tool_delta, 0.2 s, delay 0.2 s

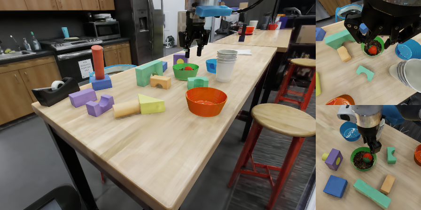R 145 157 698, 0 100 -3, 88 2 47, 59. Camera 262, -2 49 87, 100 4 0

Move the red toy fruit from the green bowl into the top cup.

R513494516498502493499
